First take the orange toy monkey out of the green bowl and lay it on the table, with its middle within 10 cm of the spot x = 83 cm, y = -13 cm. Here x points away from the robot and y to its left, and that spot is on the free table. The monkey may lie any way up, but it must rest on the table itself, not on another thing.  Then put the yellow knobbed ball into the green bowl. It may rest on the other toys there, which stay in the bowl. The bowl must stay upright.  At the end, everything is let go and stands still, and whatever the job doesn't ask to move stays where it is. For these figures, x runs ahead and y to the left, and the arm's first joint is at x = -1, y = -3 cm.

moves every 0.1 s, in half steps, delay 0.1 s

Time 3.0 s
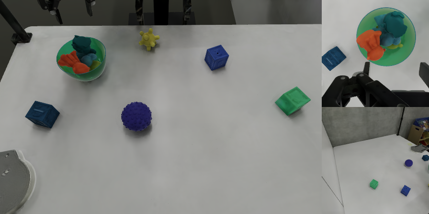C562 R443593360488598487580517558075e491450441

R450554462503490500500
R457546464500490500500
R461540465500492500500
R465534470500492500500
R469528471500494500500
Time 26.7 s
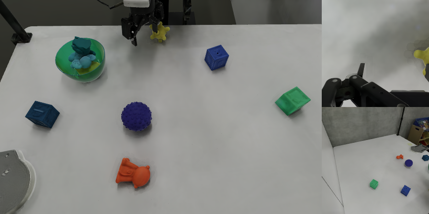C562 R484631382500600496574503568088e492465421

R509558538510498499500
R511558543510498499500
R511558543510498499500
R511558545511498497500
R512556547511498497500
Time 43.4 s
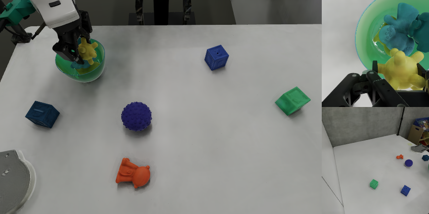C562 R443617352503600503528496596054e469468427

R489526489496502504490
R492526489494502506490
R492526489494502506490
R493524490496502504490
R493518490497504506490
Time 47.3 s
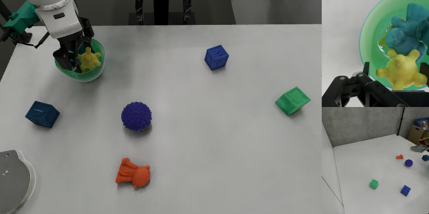C562 R441622351500600501530499596076e469471424

R501438499
R500418500
R503396503499500499506
R504384507499500499506
R510386513499500499510
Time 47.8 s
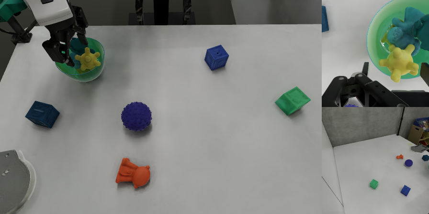C562 R440610349500600502530499595080e471466428

R512394516500498497506
R515430519
R514464517
R514492517
R514506514
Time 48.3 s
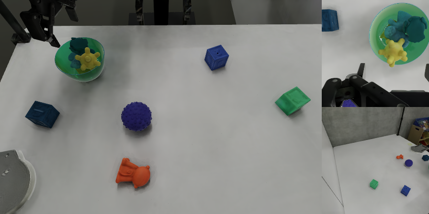C562 R440594349499600502531499595088e475458436

R511510511
R511506509
R507504504
R504500501
hold
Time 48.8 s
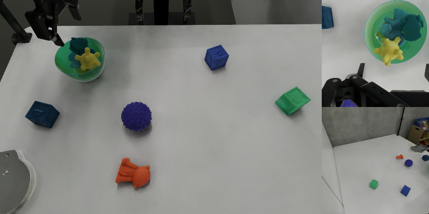C562 R442595351501600503529497596088e475457436

R500498497
R499498496
hold
hold
hold
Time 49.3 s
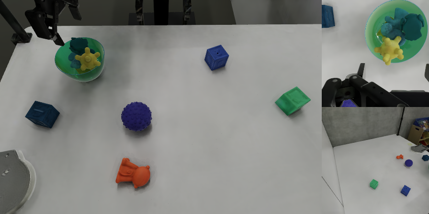C562 R442595351501600502529498596088e476457436

hold
hold
hold
hold
hold
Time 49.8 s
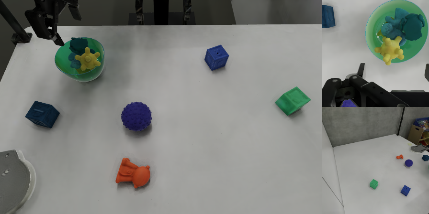C562 R442595351501600501529498596088e476457436

hold
hold
hold
hold
hold
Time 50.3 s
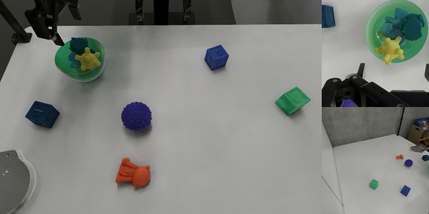C562 R442595351501600501529498596088e476457436

hold
hold
hold
hold
hold
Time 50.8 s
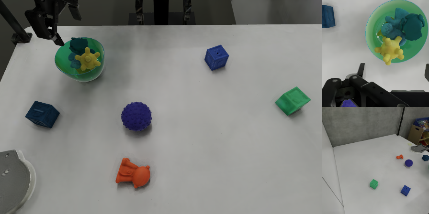C562 R442595351501600501529498596088e476457436

done
